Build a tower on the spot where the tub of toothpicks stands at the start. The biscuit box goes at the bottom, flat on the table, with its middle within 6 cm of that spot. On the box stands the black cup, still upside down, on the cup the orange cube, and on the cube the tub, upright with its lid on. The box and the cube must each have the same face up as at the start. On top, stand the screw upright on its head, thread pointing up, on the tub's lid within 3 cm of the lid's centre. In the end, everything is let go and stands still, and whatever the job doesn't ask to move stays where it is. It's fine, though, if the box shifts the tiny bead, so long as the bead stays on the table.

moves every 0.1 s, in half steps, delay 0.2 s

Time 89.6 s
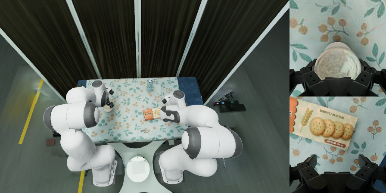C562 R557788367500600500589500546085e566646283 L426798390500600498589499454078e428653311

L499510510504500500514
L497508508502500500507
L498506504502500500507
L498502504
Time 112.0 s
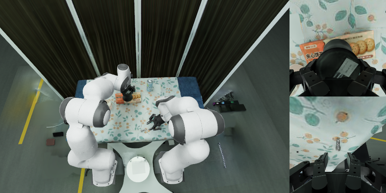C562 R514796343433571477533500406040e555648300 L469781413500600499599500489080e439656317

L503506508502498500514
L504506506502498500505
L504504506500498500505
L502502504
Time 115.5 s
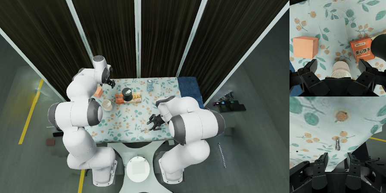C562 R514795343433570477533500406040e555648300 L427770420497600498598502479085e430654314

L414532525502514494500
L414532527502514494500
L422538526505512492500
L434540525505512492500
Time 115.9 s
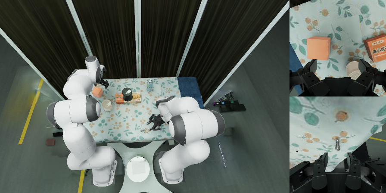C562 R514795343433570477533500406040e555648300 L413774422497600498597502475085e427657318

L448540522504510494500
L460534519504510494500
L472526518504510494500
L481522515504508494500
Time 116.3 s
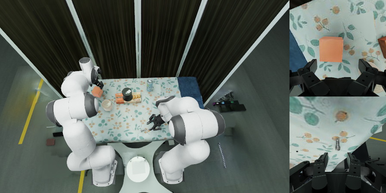C562 R514795343433570477533500406040e555648300 L402780424498600498596502471085e423660323

L487520513504506494500
L491520511504504494500
L493520509504504494500
L493520507504504494500
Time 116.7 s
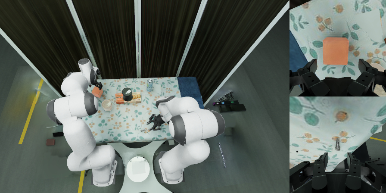C562 R514795343433571477533500406040e555648300 L400784425498600498595501470085e422662325

L491520507504504494500
L491516507504504494500
L493510507504504494500
L495504508504504494500
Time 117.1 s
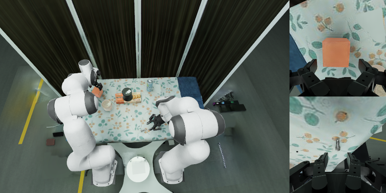C562 R514795343433571477533500406040e555648300 L399787425498600498595501470085e422663327

L495500508504504494500
L495498508504504494500
L496500506504504496500
L498500504
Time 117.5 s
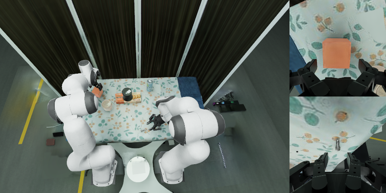C562 R514795343433571477533500406040e555648300 L399788426499600498595501469085e421664328

hold
L506502500
L506502500
L504500498
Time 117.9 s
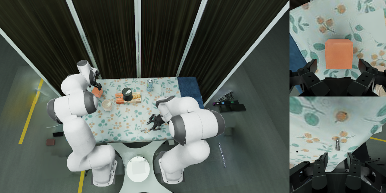C562 R514795343433571477533500406040e555648300 L398788426500600500595500468085e421664327

hold
hold
hold
hold
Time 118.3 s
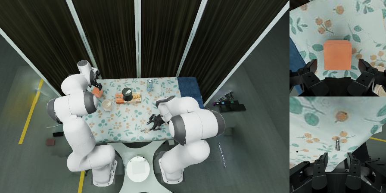C562 R514795343433571477533500406040e555648300 L398788426500600500595500467085e421664328

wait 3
L502512500
L502524500
L502536502
L502544502
L502546502
L500544502
L500530502
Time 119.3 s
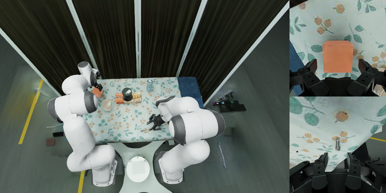C562 R514795343433571477533500406040e555648300 L398792426500600500595500467085e420665329

L500524504
L500520504
L500520504
L500516504
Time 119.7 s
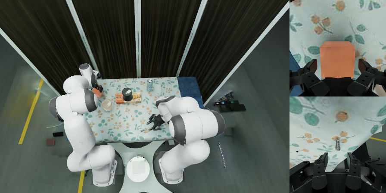C562 R514795343433571477533500406040e555648300 L399797426500600500595500467085e420667332

L500518504
L500520504
L500522504
L500520504
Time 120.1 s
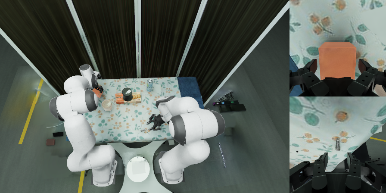C562 R514795343433571477533500406040e555648300 L399799426500600500595500467085e419668333

L500514504
L500508504
L500504506
L500502506
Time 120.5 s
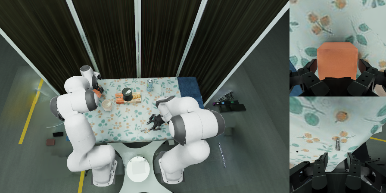C562 R514795343433571477533500406040e555648300 L399801426500600500595500467085e419669334

L500502506
L500502504
L500502504
L500502504
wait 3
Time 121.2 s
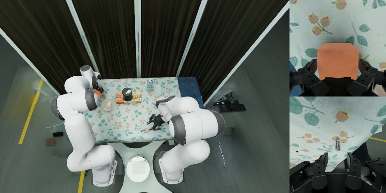C562 R514795343433571477533500406040e555648300 L398802427500600500595500467085e419670334

hold
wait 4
L498500498500500500460
L500500498500500500460
L500500498500500500460
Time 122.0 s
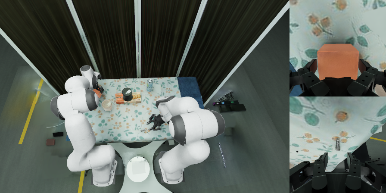C562 R514795343433571477533500406040e555648300 L399802427500600500595500467083e419670334

L500500498500500500460
L500500498500500500460
L500500498500500500460
L500500498500500500460
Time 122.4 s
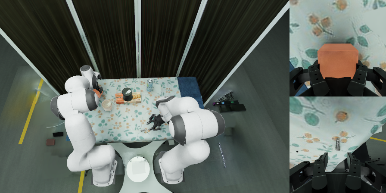C562 R514795343433571477533500406040e555648300 L398802427500600500595500467059e419670334

L500500498500500500460
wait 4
L500486498
L500474498
L508448497
L517424493
L549396484
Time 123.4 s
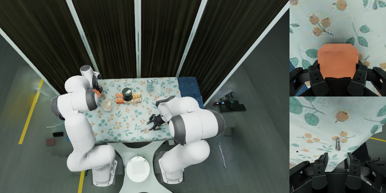C562 R514795343433571477533500406040e555648300 L398801427500600501595500467059e420669334

L578378474
L605374464
L622380456
L629390448
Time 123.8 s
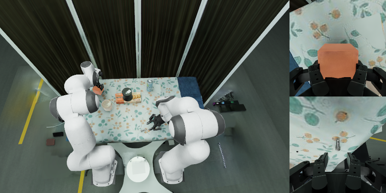C562 R514795343433571477533500406040e555648300 L405790428500600502594500467059e423664329

L629398446
L625404446
L623406446
L606416450
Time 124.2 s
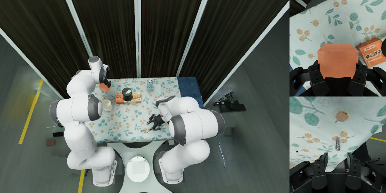C562 R514795343433571477533500406040e555648300 L425774425501600502594500467059e429657319

L592428455
L580438458
L551456466
L551460468
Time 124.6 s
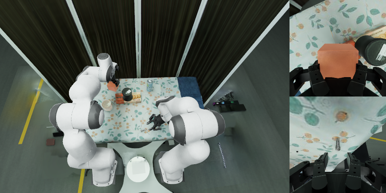C562 R514795343433571477533500406040e555648300 L443763421502600502594499467059e433653311

L557462466
L571458466
L559464471
L556482472
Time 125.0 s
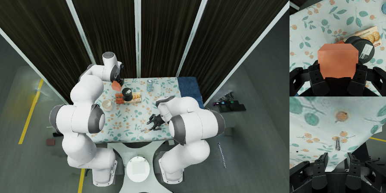C562 R514795343433571477533500406040e555648300 L452758418502600501594499467059e435651307

L548498474
L544510475
L540514477
L529512484
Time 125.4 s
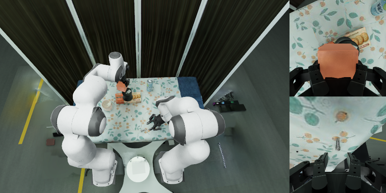C562 R514795343433571477533500406040e555648300 L463756416502600501594498467059e437651305

L519518491
L508520497
L502522500
L500522502
